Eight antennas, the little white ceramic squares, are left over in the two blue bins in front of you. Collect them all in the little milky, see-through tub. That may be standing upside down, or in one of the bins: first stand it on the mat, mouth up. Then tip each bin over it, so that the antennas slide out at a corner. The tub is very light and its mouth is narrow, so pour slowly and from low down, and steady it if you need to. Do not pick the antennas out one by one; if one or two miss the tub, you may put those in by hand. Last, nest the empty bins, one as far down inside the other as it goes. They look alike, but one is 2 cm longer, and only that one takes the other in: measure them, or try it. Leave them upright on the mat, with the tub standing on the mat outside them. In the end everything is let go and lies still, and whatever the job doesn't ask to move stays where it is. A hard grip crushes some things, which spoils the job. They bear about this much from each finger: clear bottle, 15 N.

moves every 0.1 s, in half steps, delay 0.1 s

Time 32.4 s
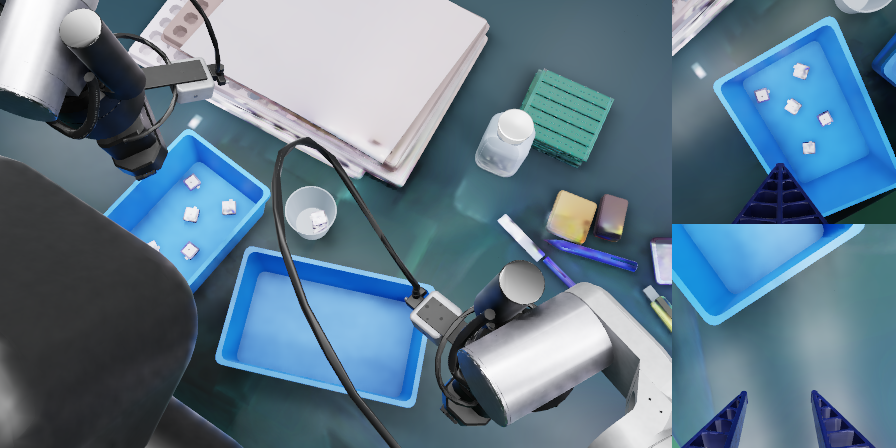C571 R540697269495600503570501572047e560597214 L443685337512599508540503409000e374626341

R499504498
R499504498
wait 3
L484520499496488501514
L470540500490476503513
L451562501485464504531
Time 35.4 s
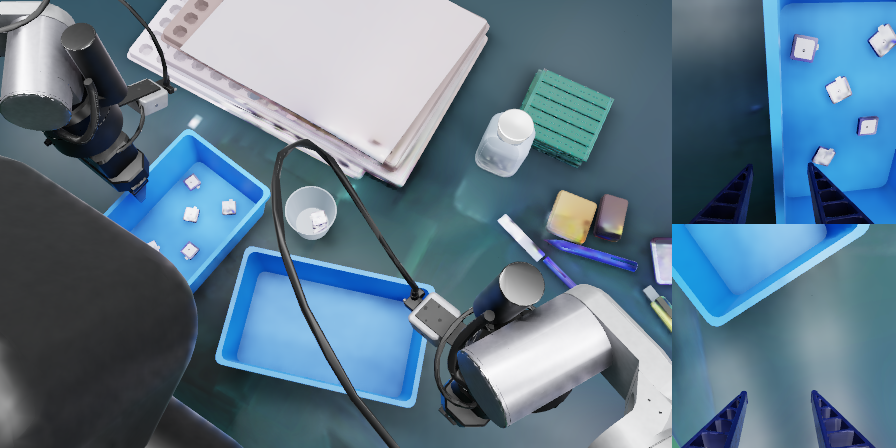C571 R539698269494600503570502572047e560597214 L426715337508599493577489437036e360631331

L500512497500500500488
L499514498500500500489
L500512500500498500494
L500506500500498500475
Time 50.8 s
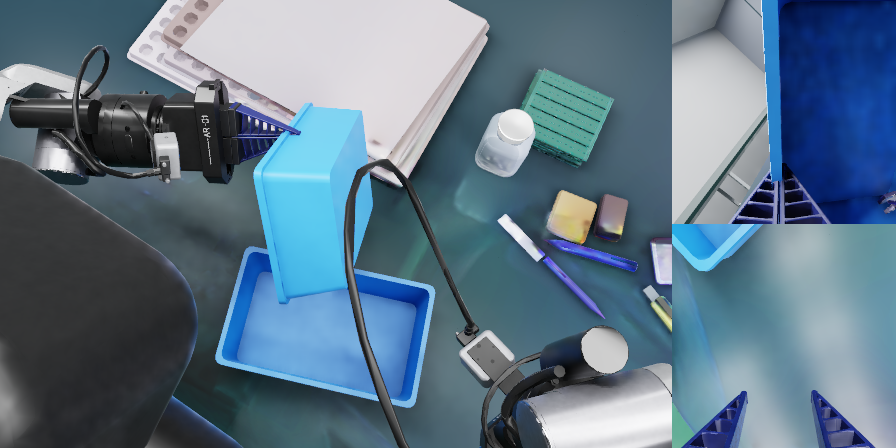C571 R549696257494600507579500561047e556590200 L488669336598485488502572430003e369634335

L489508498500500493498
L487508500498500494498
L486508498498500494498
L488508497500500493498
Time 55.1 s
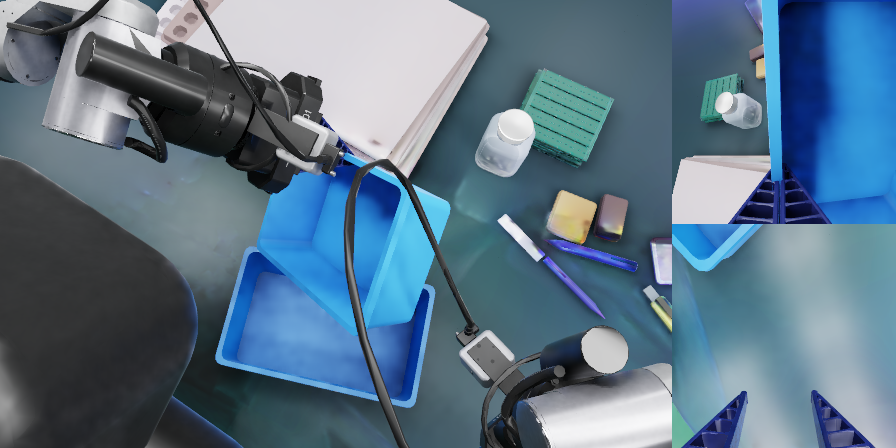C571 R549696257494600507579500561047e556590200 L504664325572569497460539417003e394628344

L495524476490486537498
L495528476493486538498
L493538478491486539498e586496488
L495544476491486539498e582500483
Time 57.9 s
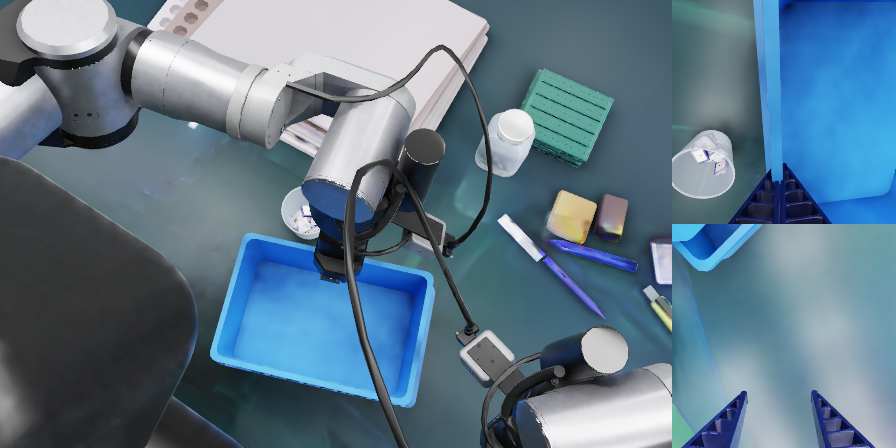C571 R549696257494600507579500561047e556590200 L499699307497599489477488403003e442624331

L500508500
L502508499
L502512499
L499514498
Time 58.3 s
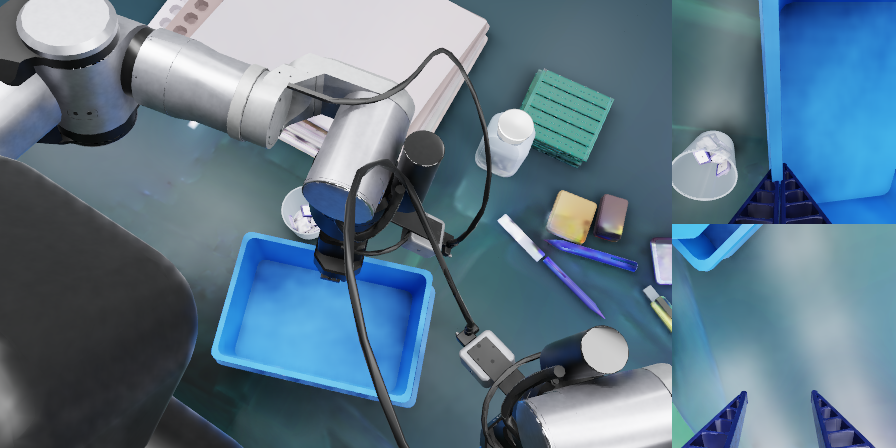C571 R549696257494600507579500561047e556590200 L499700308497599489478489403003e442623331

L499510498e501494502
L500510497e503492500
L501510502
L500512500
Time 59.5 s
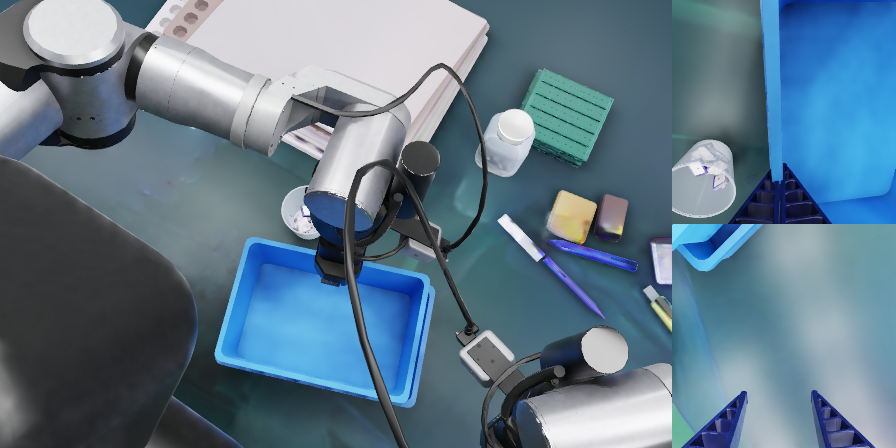C571 R549696257494600507579500561047e556590200 L499706308497599489478489403003e442625330

L500510497
L499510498
L500512497
L500514497
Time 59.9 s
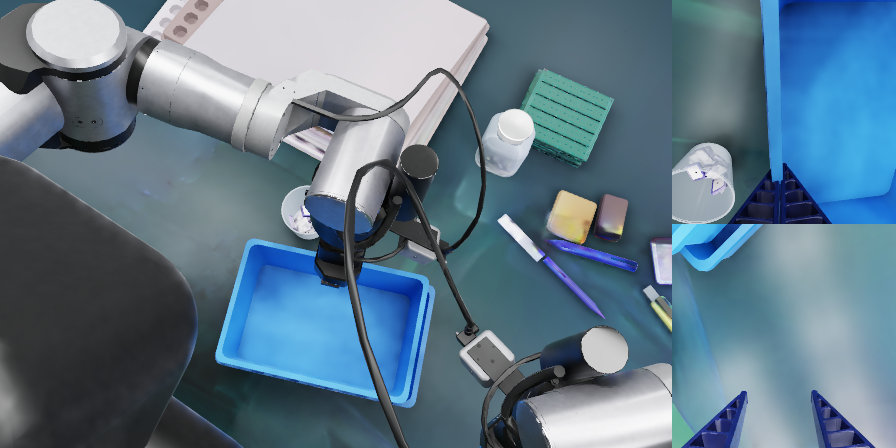C571 R549696257494600507579500561047e556590200 L499708308497599489478489403003e442626330

L500510497
L502510499
L502512499
L499512498
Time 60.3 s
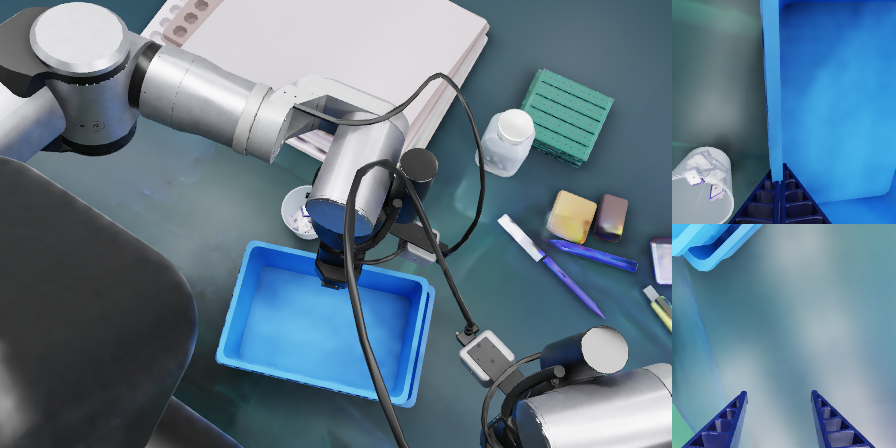C571 R549696257494600507579500561047e556590200 L499710308497599489478489403003e442626330

L500512497e504496499
L500512497e504496499
L500500500
hold
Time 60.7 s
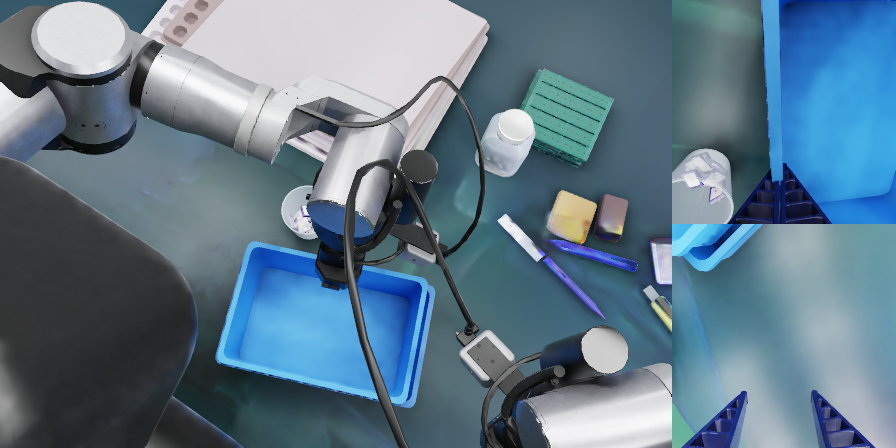C571 R549696257494600507579500561047e556590200 L499710308497599489478489403003e442626329

hold
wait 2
L500500500500500500520
L500500500500500500520
L501490502500500500514
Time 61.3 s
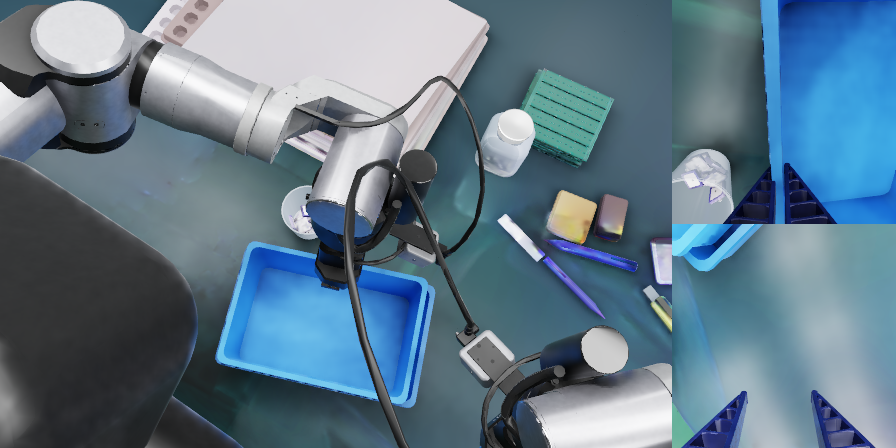C571 R549696257494600507579500561047e556590200 L499710308497599489478489403020e442625330

L501478502
L501460504
L502446506
L503434508500500500519
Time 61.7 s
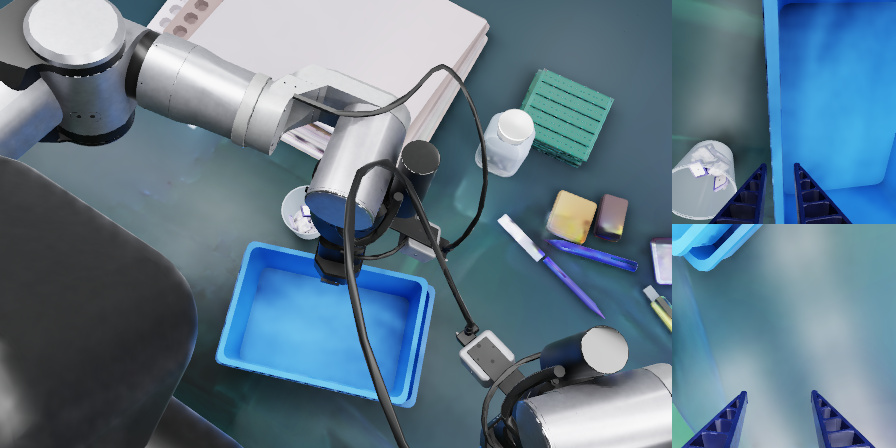C571 R549696257494600507579500561047e556590200 L499703309497599489478489403022e442622331

L503428508500500500519
L503436508500500500519
L504448505500500500511
L501472502500500500506
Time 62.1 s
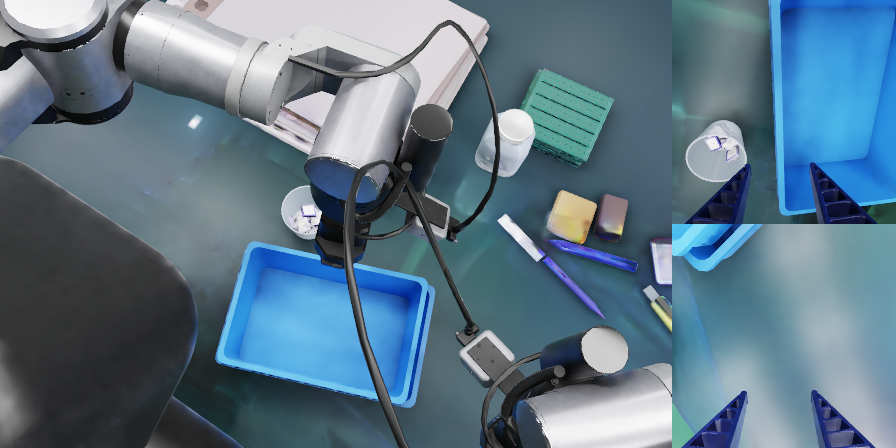C571 R549696257494600507579500561047e556590200 L499690310497599489478489403049e442616332

L500492500
hold
hold
hold
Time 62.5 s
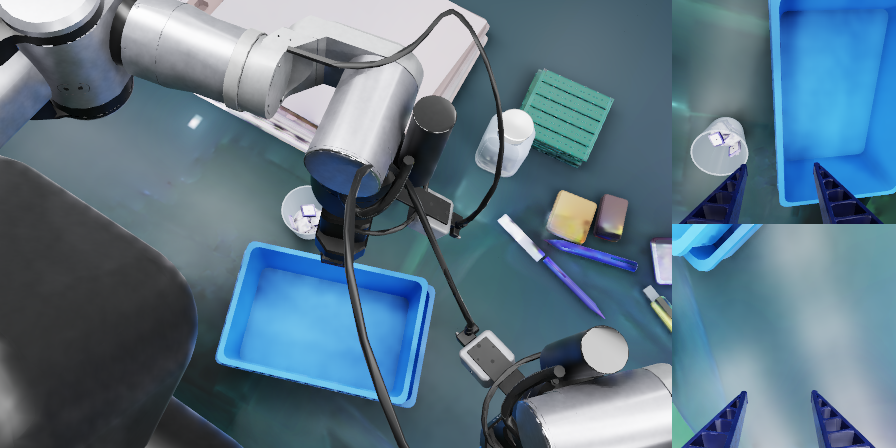C571 R549696257494600507579500561047e556590200 L499689310497599489477489403049e442615332

hold
hold
hold
hold
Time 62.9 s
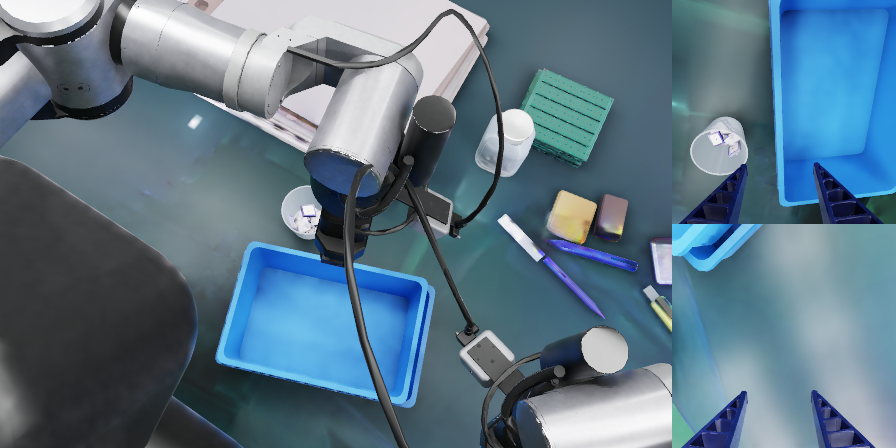C571 R549696257494600507579500561047e556590200 L499689310497599489477489403049e442615332

hold
hold
hold
hold
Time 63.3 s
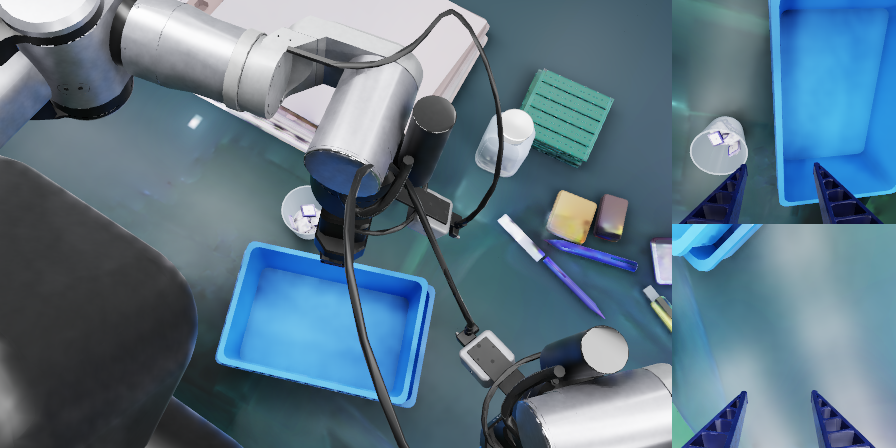C571 R549696257494600507579500561047e556590200 L499689310497599489478489403049e442615332

hold
hold
hold
hold
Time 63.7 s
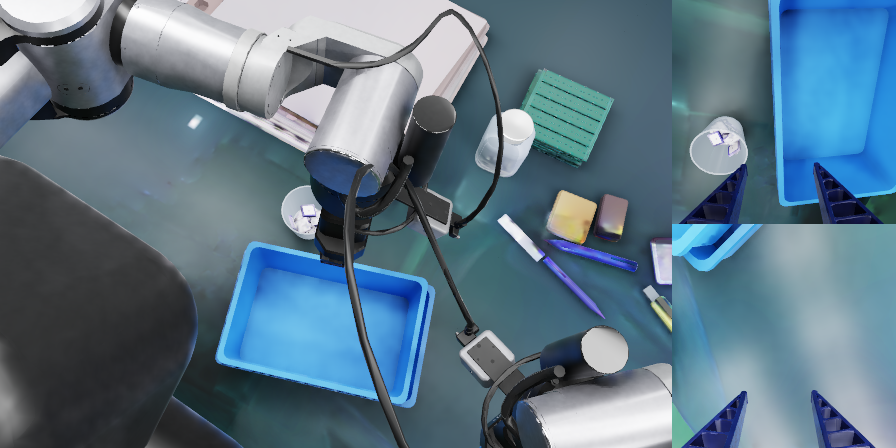C571 R549696257494600507579500561047e556590200 L499689310497599489478489403049e442615332

done
